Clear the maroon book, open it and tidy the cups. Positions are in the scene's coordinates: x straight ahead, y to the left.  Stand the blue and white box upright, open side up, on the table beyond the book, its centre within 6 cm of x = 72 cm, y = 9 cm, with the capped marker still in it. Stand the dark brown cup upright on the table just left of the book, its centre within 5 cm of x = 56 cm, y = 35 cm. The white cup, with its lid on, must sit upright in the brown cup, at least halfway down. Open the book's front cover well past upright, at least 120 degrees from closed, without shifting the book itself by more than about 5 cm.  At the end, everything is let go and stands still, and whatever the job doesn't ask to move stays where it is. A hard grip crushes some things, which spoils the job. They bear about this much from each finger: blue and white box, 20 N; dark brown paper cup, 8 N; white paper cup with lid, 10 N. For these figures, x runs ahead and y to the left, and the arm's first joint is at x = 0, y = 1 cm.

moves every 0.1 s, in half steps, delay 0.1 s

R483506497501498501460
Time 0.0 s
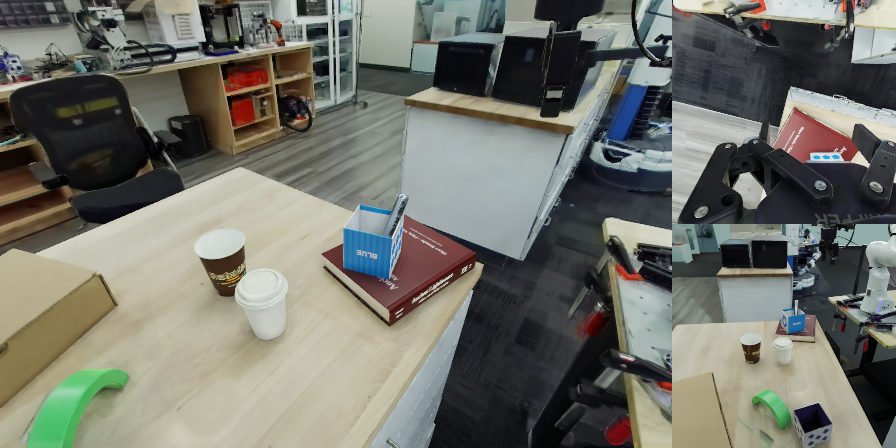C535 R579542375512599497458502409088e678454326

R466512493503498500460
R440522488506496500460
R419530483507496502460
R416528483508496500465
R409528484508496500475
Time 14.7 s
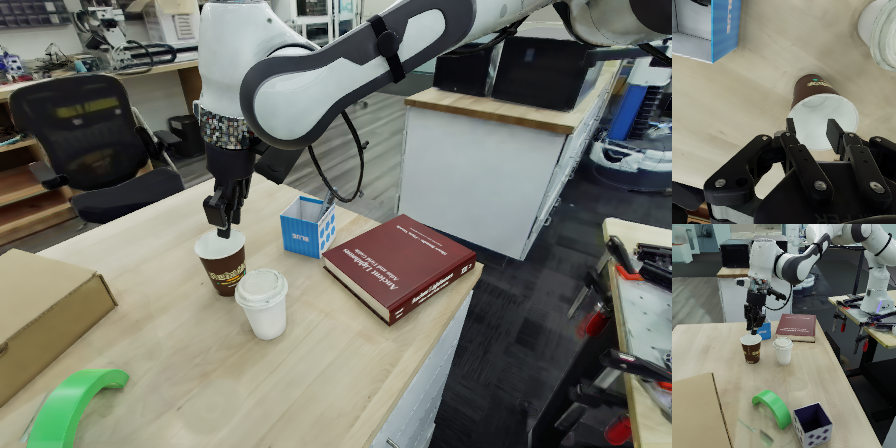C535 R451591372477597505485501401040e583504357

R479510481
R482510481
R488508484
R492504488
R496500493
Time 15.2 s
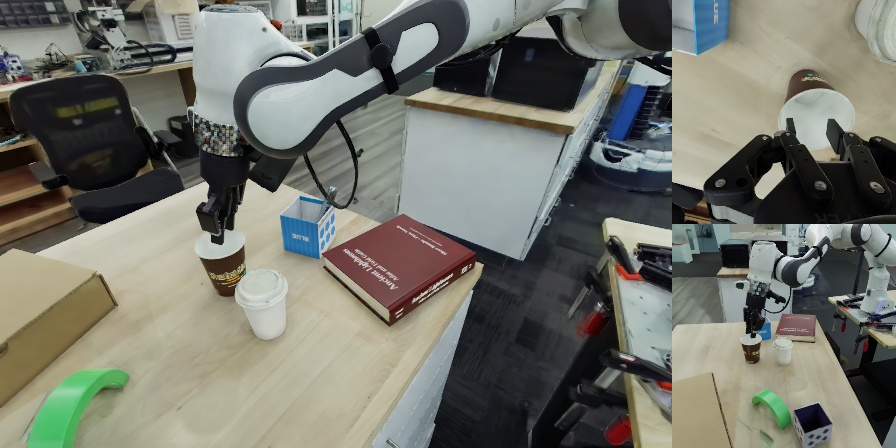C535 R449593370476597504485501401040e582507356

R497498494
R499498493
R500498492
R502500493
R503500494
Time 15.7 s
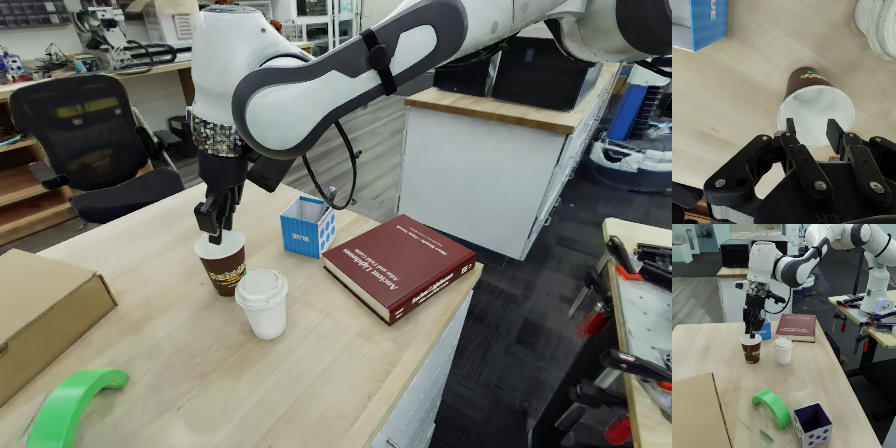C535 R448592370476597504485500401040e581508356

R503500497
hold
hold
hold
hold
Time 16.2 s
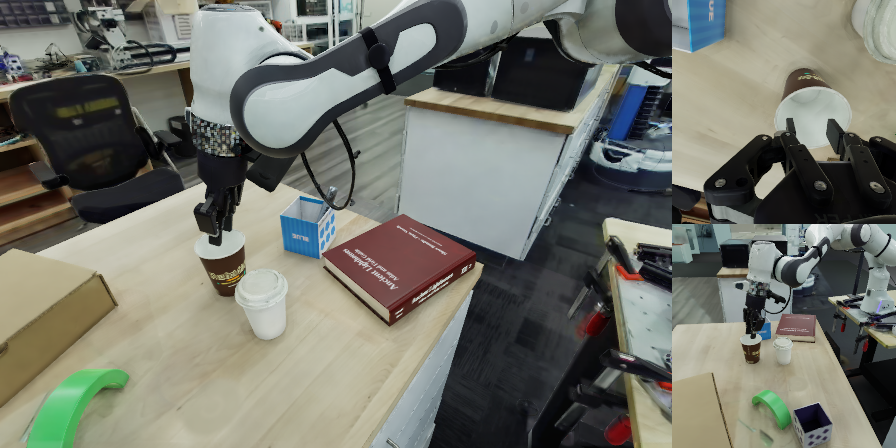C535 R448592369477597503486500401040e581508356

R493502496
R486502491
R485508492
R486516494
R489522497
R490526501
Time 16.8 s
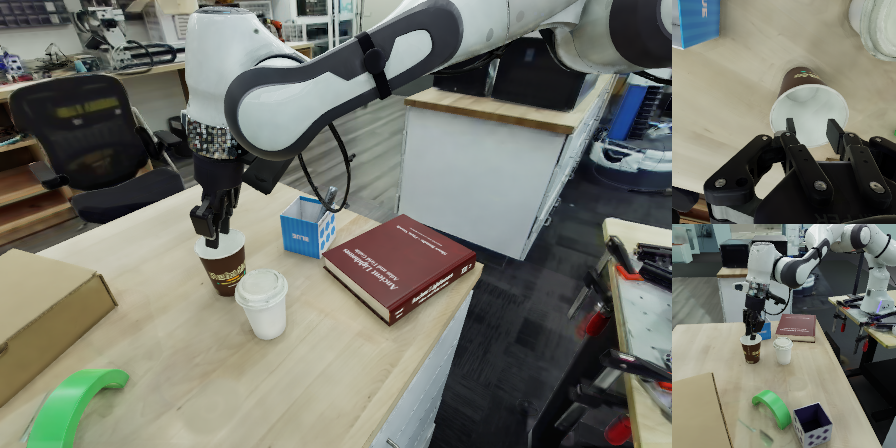C535 R447594368477597502486499401040e580511355

R494526503501498501511
R494526503501498501511
R494524503501500501508
R491522503
R491514503
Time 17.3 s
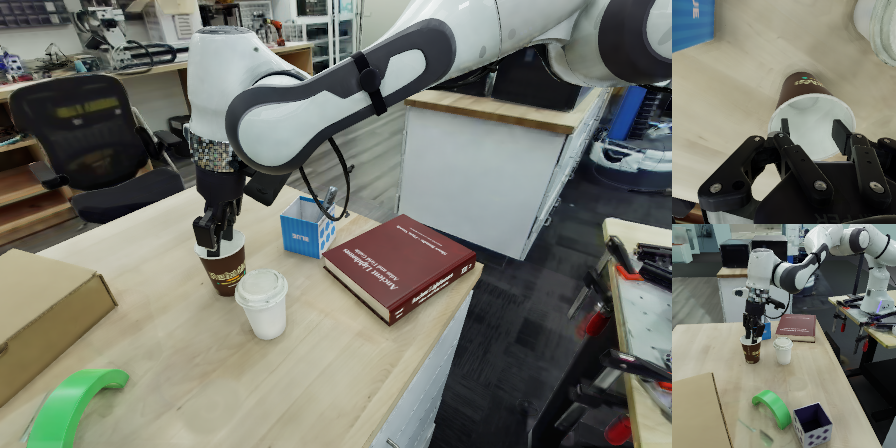C535 R447599368478598502486499401051e579514355

R493512501
R493512501
R493512501
R496514501
R499518501
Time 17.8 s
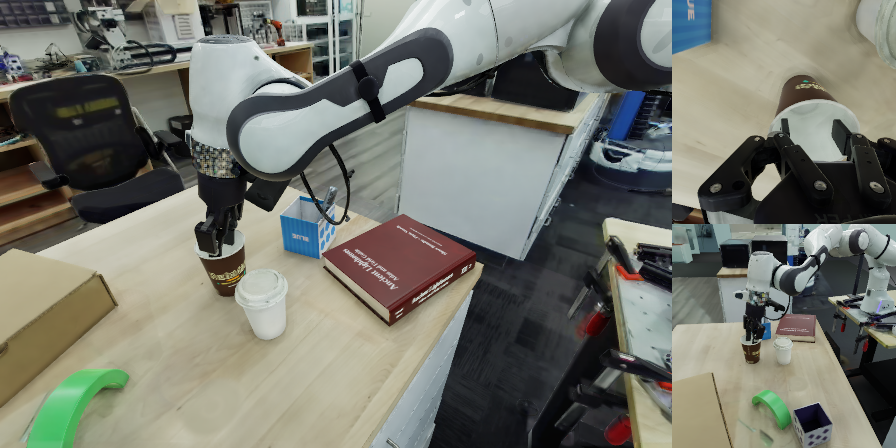C535 R447601368479598502486499401051e579516355

R499516501
R499514501
R501512501
R501512501
R501512501
R501510501
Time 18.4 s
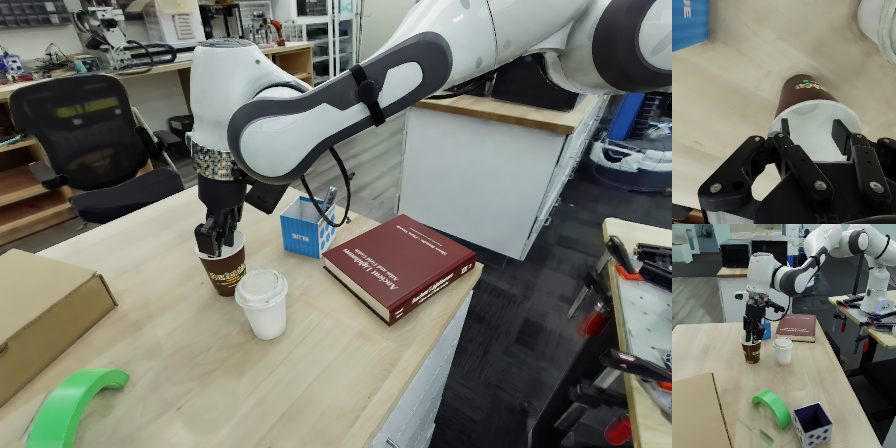C535 R447602368478597501486498401051e579516355

R503510503
R504508502
R507506502
R507504502
R507504502
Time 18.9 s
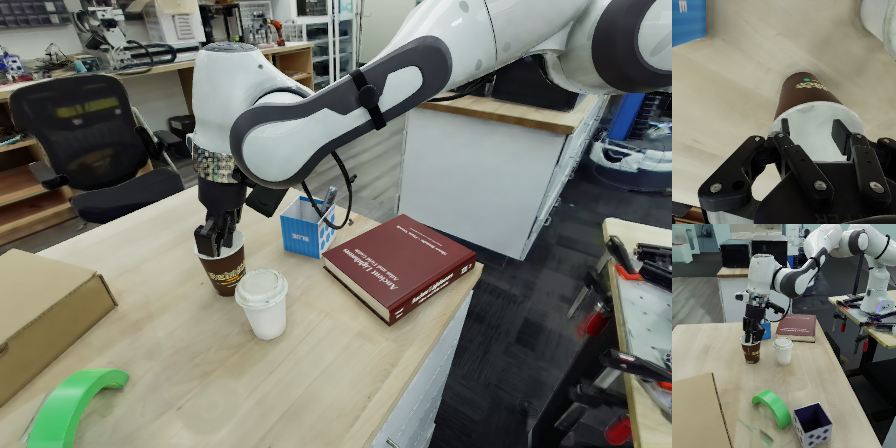C535 R446603368476597502486498401051e579516355

R507504502
R506486500503498497500
R506466500503494497500
R518430505503484497500
R531396510501476499500
R560400521500474497500
R588418527499472496500
R605446528499474496500
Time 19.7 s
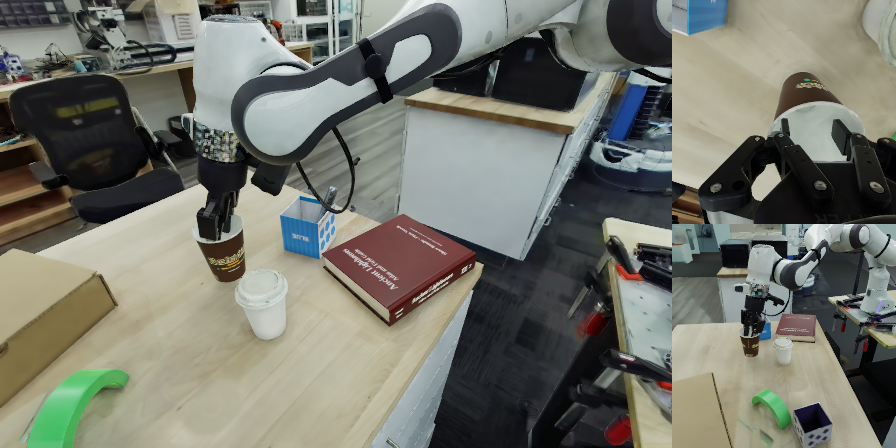C535 R448593370475597501497500400051e582508357

R615466518497472497500
R621478507499472499500
R622480499499474499500
R624478486499474499500
R623474476500474500500
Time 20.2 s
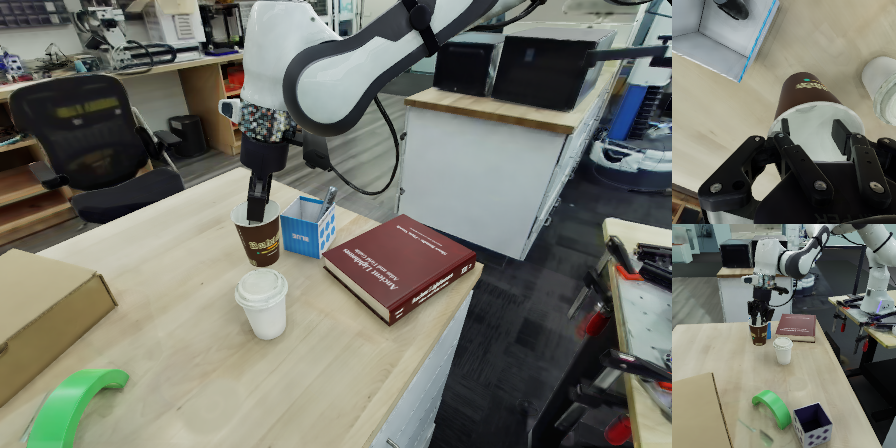C535 R464591376476597497512500401051e592490364

R619472469500474500500
R613472457501472501500
R608472449501472501500
R601472444501472501500
R592472434501474501500
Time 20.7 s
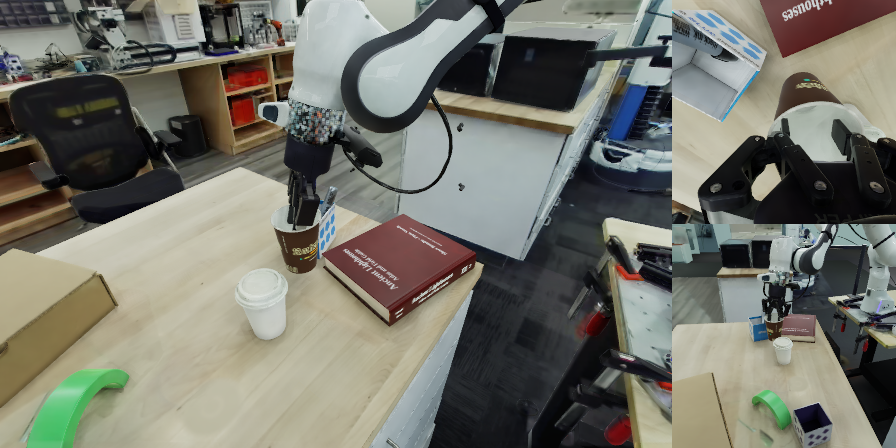C535 R483591370478597492528499404051e603477364

R580472428501474501500
R571472423503474503500
R555472416503472503500
R546472411503472503500
R534472411501474504500
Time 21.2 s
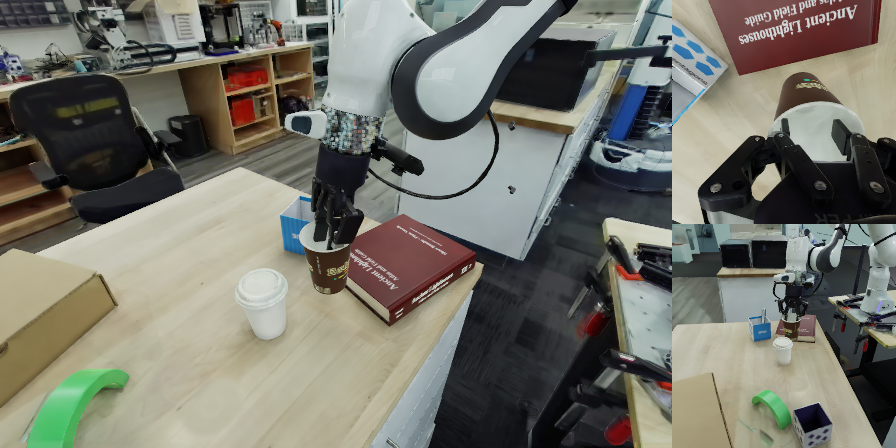C535 R496591356481597489543498410051e611469361

R519472409501474504500
R506472407501474504500
R496474408501474504500
R491474435501482504500
R485476443501484504500
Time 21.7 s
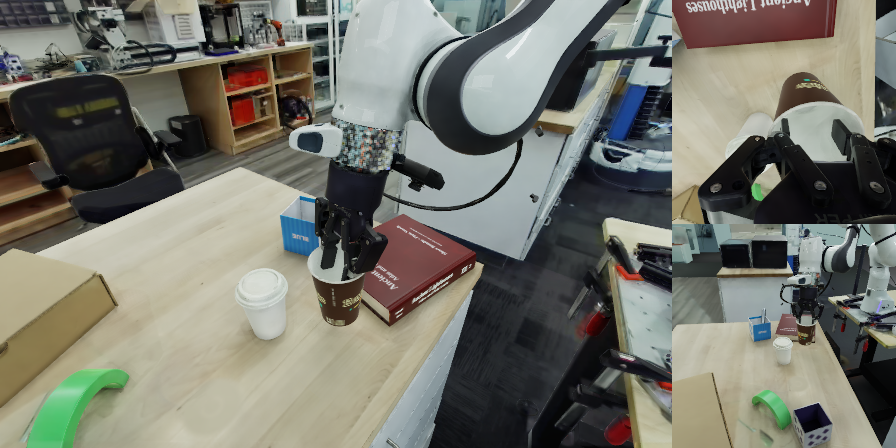C535 R500590339482597485556498417051e612467357

R481476450501484504500
R476478451501484504500
R475478452503486503500
R472478458503488503500
R472480466503488503500
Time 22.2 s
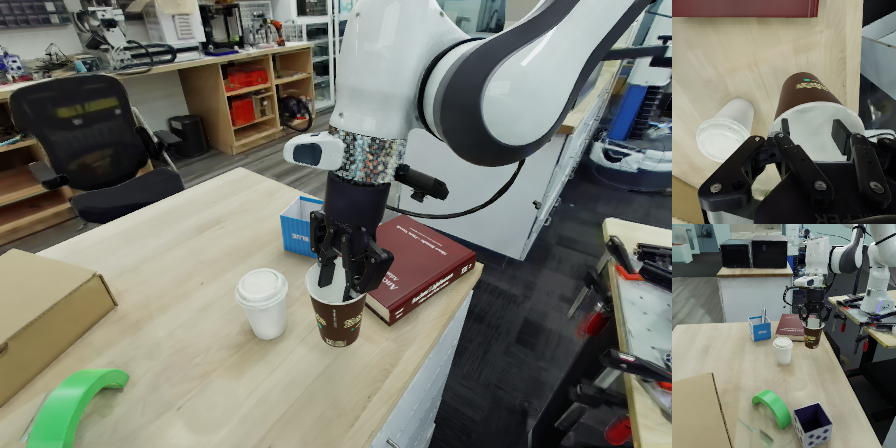C535 R500590330483597484561498421051e611467354

R471482475503490503500
R472484479501492501500
R472484479501492501500
R473484476501492501500
R473484476501490501500
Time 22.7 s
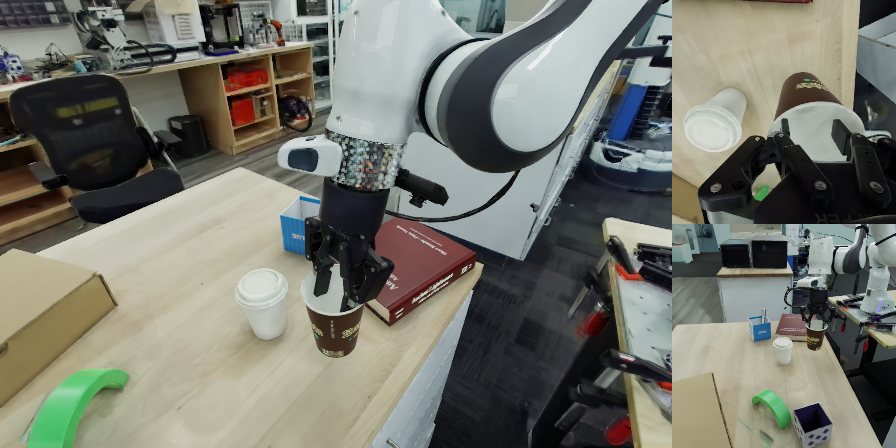C535 R499589325483597484564499423051e611467353

R474484481501492501500
R476484486501492501500
R478484491501494501500
R478484494
R478484494
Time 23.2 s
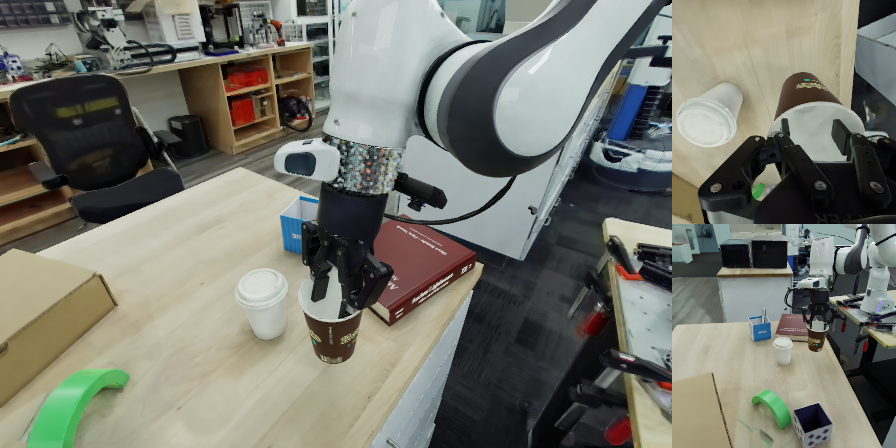C535 R498590323483597484565499424051e610468353

R478482494
R480486494
R487490495
R494496497
hold
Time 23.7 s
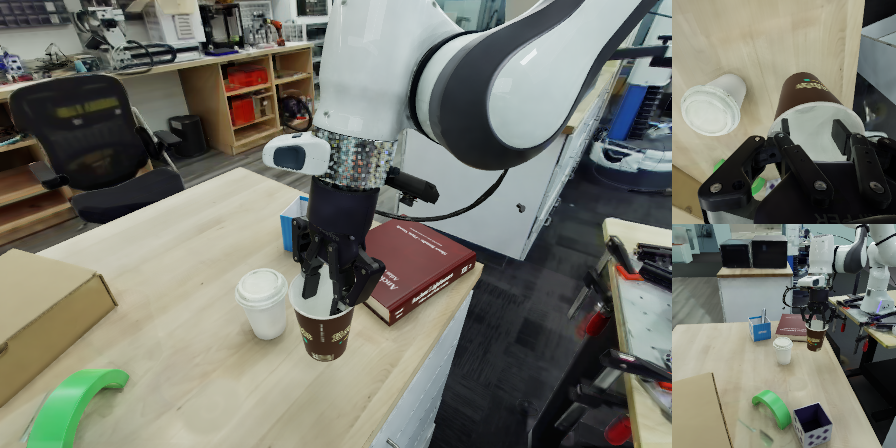C535 R496587323482597484567500426051e609468353

hold
hold
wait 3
R501514501500506500500
R500528503500510500500
R499544501500518500500
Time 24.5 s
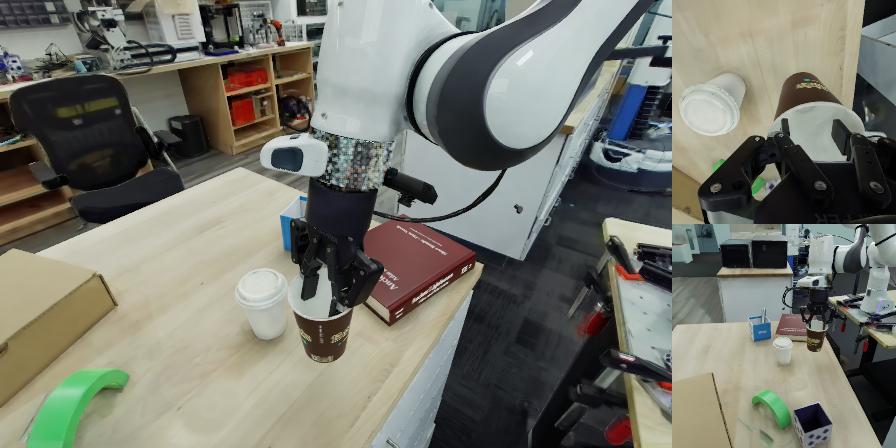C535 R496588322483597484567499426051e608469353

R496554501500520500500
R492554500501520501500
R492542500500518503500
R492534500501514504500
R491526503501512504500
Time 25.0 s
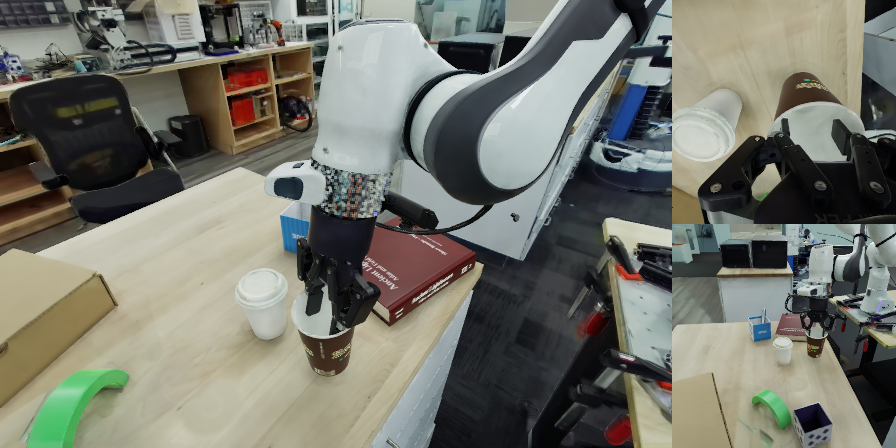C535 R496596322484597485560498420051e605472353

R491522503501510504500
R493518501500510506500
R494518503500508506500
R497520503501506504500
R500522503501506504500
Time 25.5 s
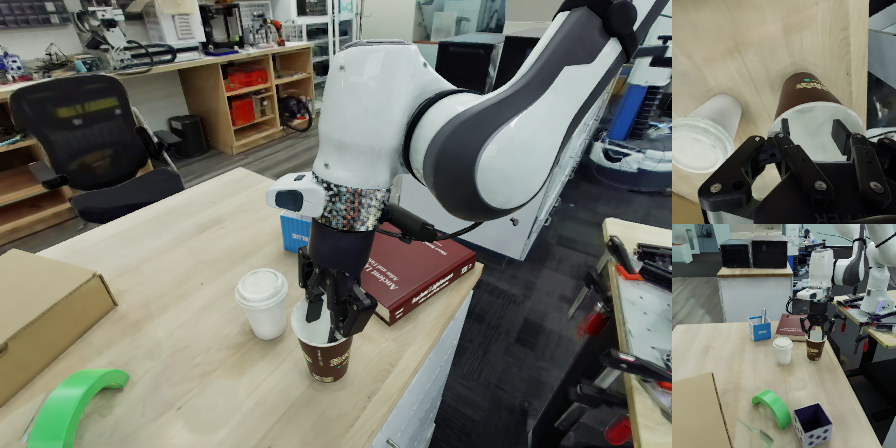C535 R496600323483597486558498418051e603473353

R499516501501506504500
R499510501501506504500
R499506501501504504500
R497502503501504504500
R497502503501504504500
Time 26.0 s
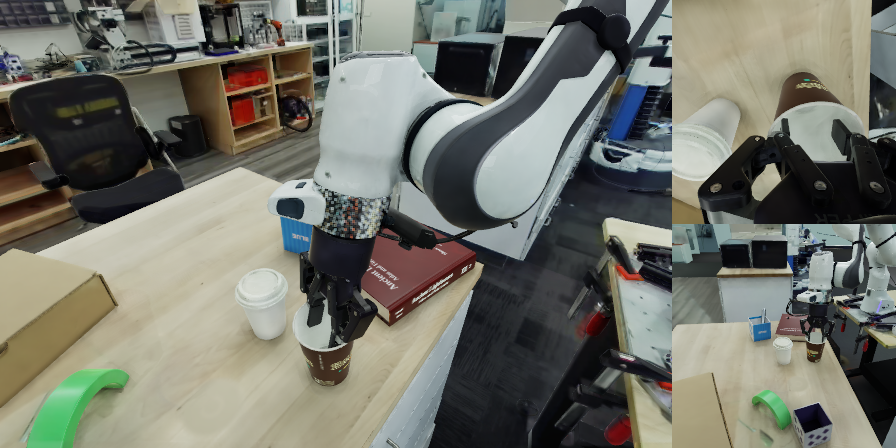C535 R496602322483598486557498418051e602474353

R497502503501504504500
R499502501501504504494
R501502501500504503494
hold
R504498502
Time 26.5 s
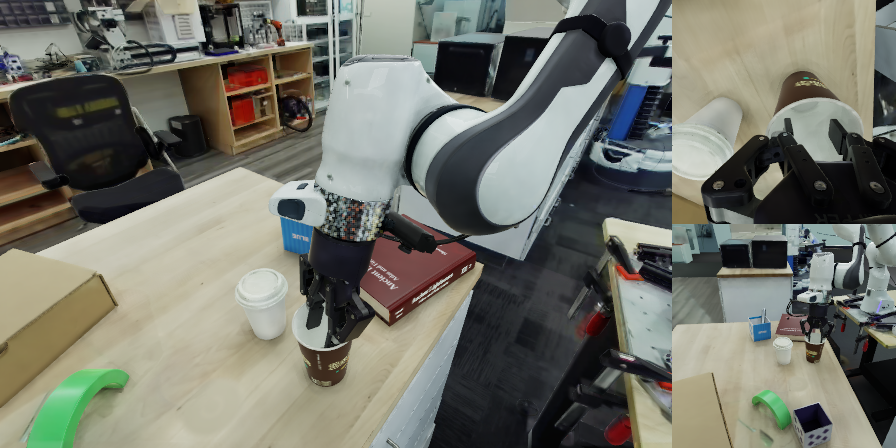C535 R495602323481597486556499417045e602474353

R503496503
R500500500
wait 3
R500482500
R500464500
R500428500
R501396499
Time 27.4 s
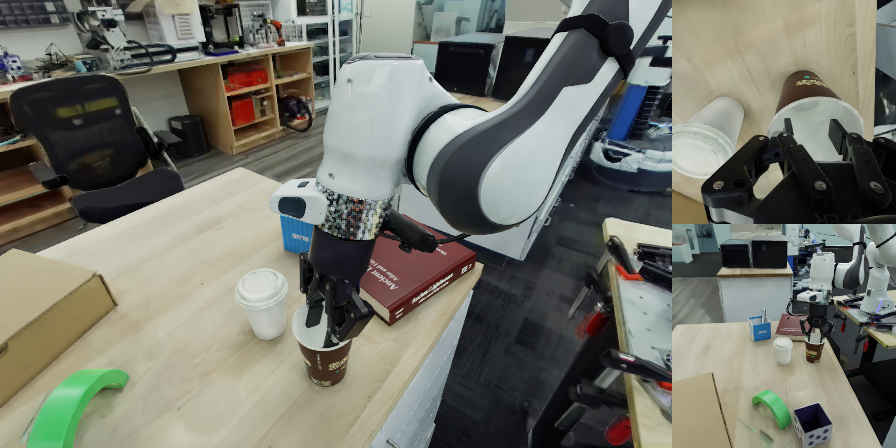C535 R494601323480597487555500417045e602473352

R481390515502500490500
R458396531506498483500
R435430541508498479500
R418466541508496476500
R412496538506496478500
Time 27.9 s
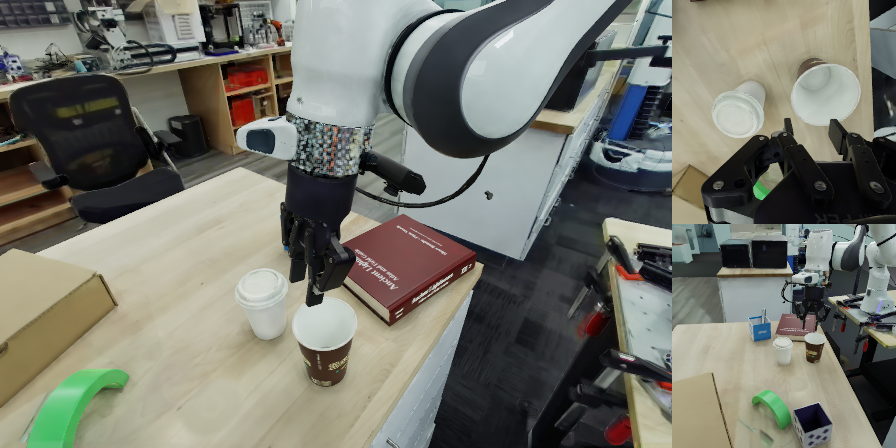C535 R489583328484598493554502416045e606470350

R405526536506496478540
R401544537505496479540
R404550538505496479540
R414554531502496485530
R428554526500496489521
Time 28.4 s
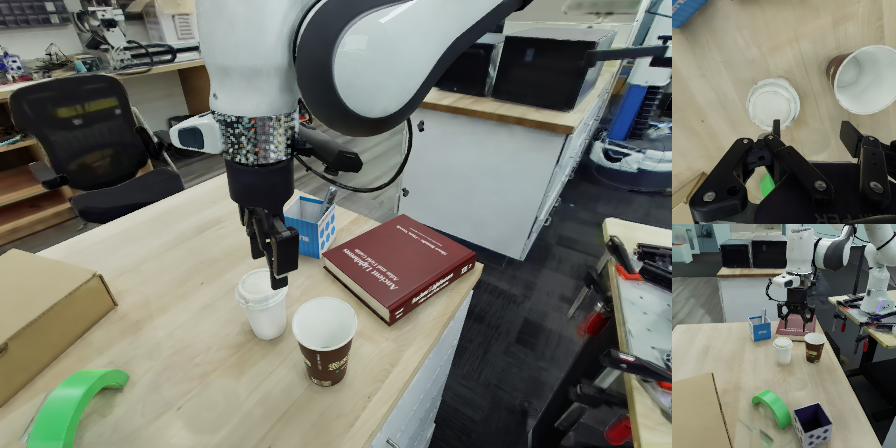C535 R476584336495600499554502416072e594482350

R444552519499494490511
R456544517497494491500
R464536514497494491500
R473528512499494493500
R478524509497494494500
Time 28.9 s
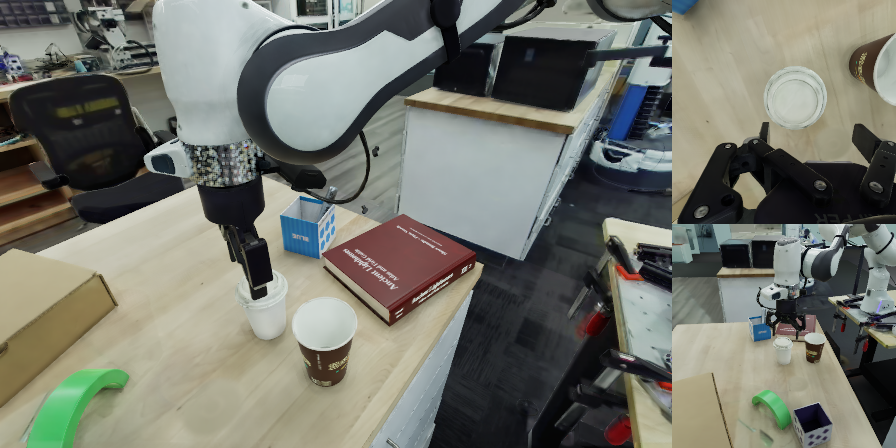C535 R468591339498600501554502416088e585495349

R483524508497494494500
R486524508497494494500
R488526508497496494500
R490526510497496494500
R493522507497494494500
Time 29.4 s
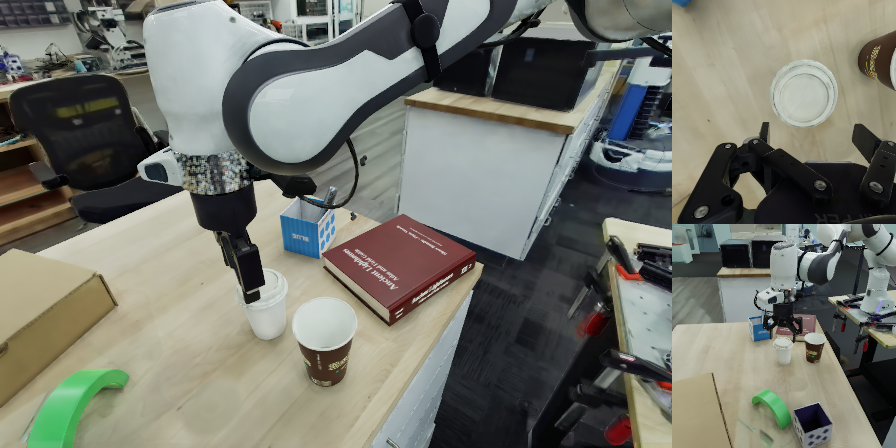C535 R465594340499600501554502416088e583500349

R496516507499494496500
R497512506499494496500
R500510506499494496500
R500510506496494496500
R500510506496496496500
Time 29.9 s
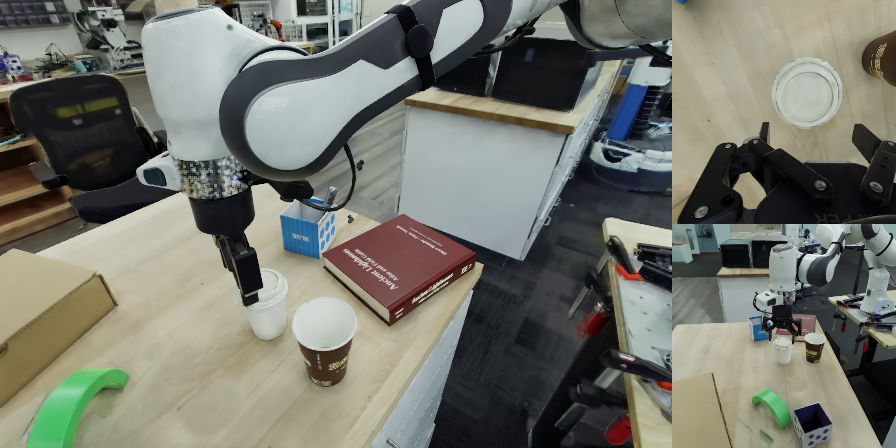C535 R464595340499600501554502416088e582502348

R500510503496496496500
R499508501
R500504497
R500500494
R500498492
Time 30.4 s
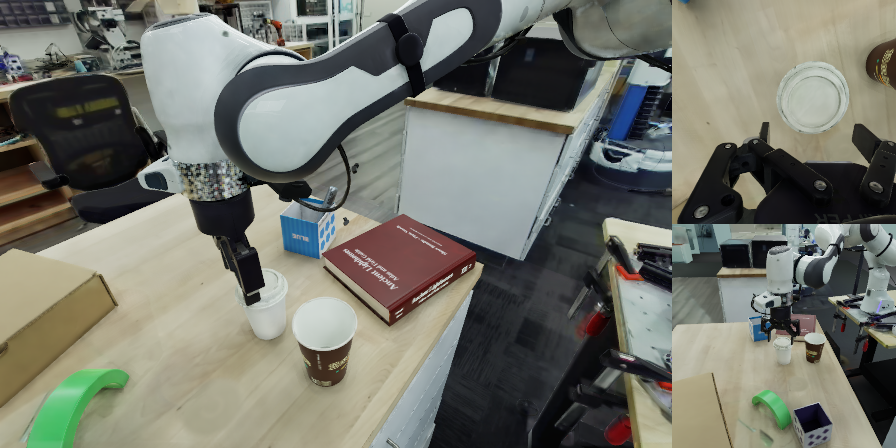C535 R464597341501600501556500417088e581504349

R502496490
R502496493
R502498496
hold
hold
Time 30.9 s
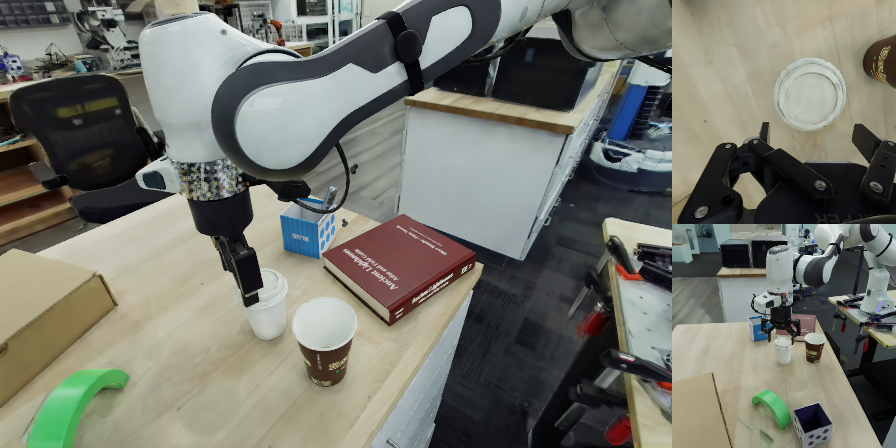C535 R464597340501600500556499417088e581505349

hold
R499512501
R494526500500496500500
R494538500
R492546500
R491546503
R493546504
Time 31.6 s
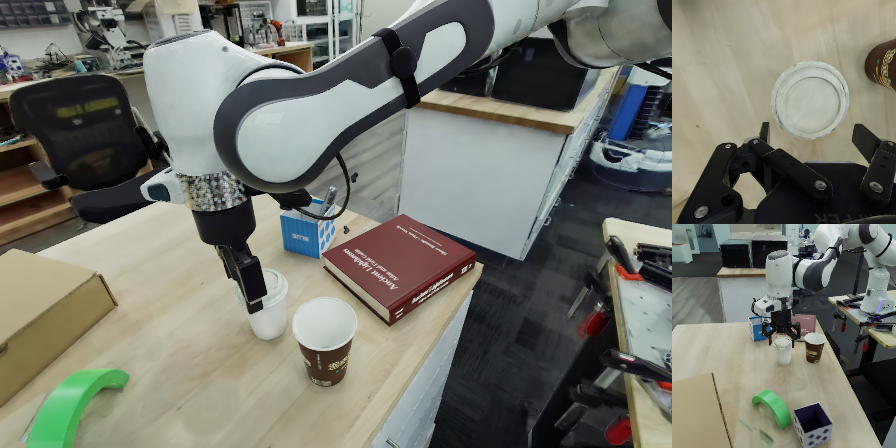C535 R465601340503600499557497418088e580507349

R501540510503500506500
R509536516503500506500
R525530524504500504500
R536522530504500504500
R541510533506500503500
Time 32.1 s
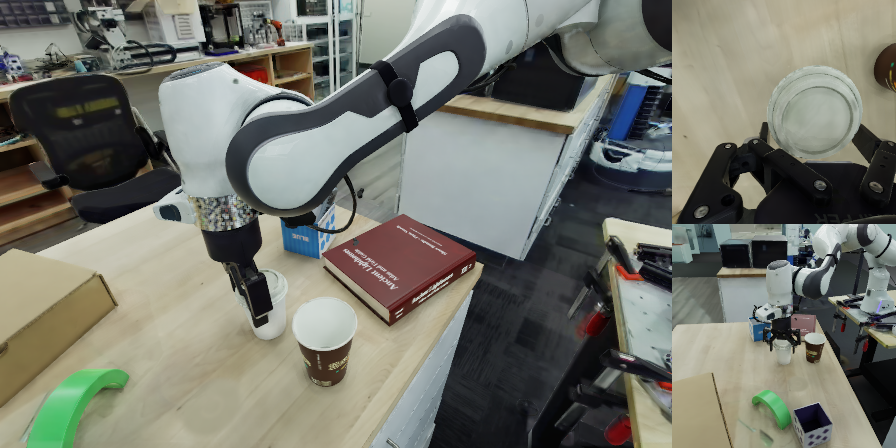C535 R466609340502600497557497418088e580508350

R544498530506500503500
R536490524507500504500
R528488515507498504500
R521490511506498503500
R517492509506500503500
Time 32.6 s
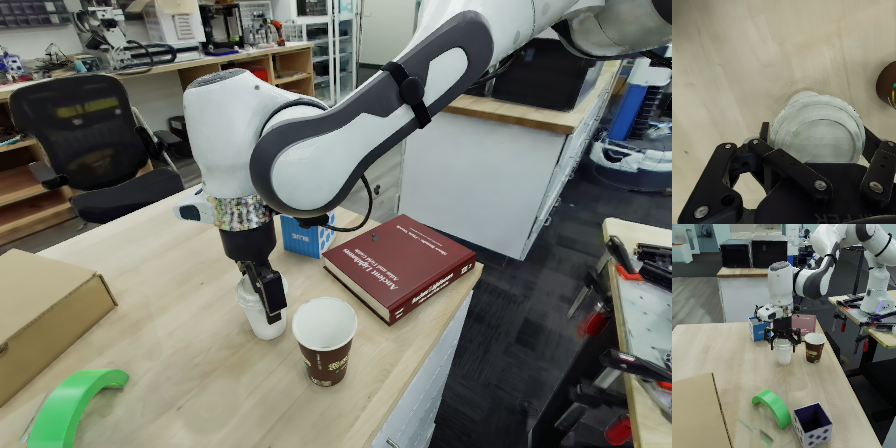C535 R470610343502600497557497418088e582504353

R512494510506500503493
R511494512506500503493
R514496512506500503495
R515502508
R514506503
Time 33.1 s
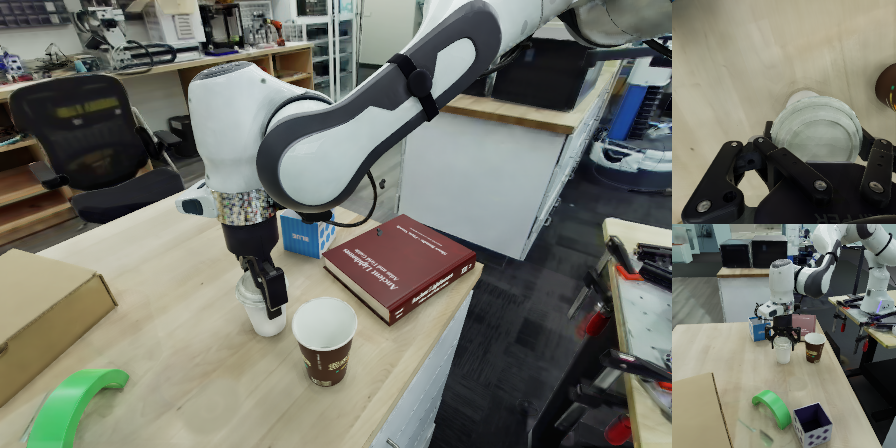C535 R470608345500600499557499418081e583501353

R508506500
R501484499
R496462498
R492422497500498500500
R492390497
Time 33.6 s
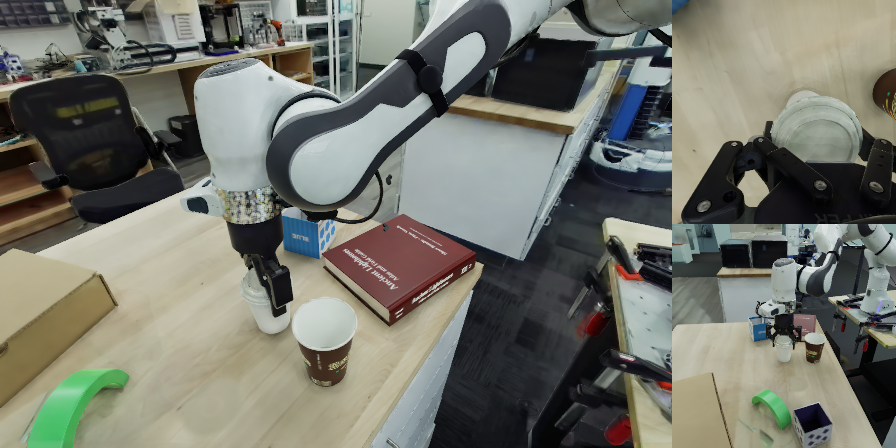C535 R471606345499600500557501418081e585498353

R496364493
R496348490496496496500
R522364465495494494500
R547386445492492494500
R569432430492490494500
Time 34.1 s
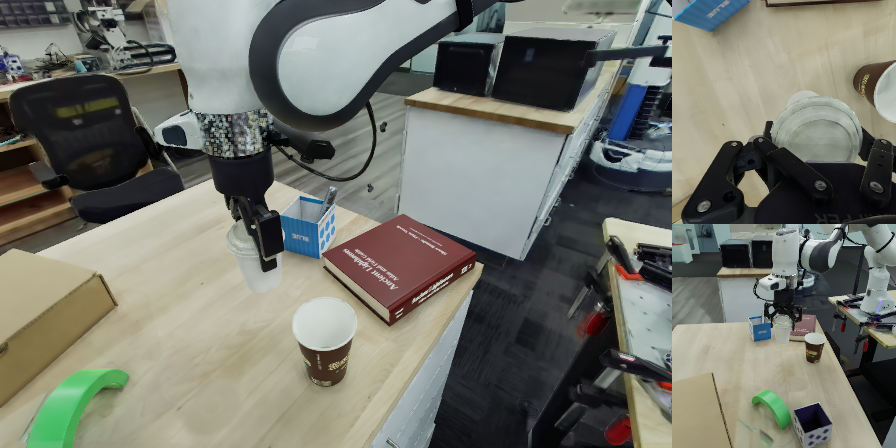C535 R471582345498600504558504418081e590488351

R585468427492490494500
R590490430493492493500
R567500449493496496500
R558498454493498498500
R550496457493498501500
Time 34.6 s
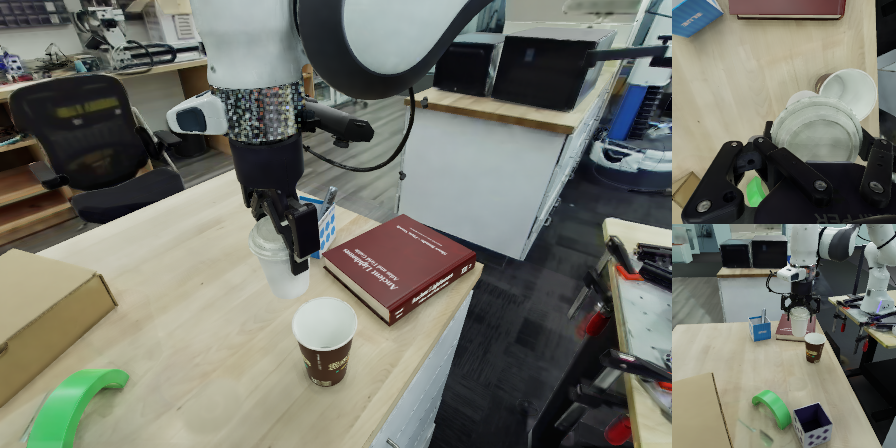C535 R484577334501600503562502421081e598477348

R546494455493498501500
R540492458493498501500
R531490460493500501500
R521490467493500501500
R515490469492500500500
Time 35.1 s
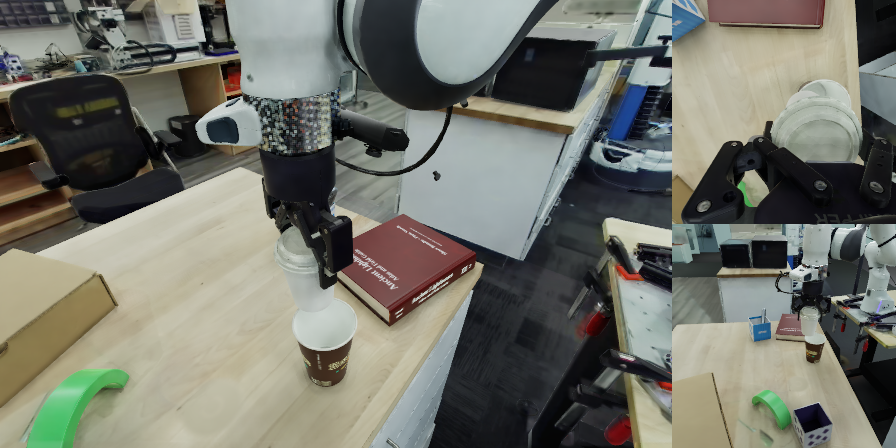C535 R492577329501600504563502422081e604471346

R510490469492500500500
R507490469490500501500
R504490469491500503500
R507488469491500503500
R504488472493500501500
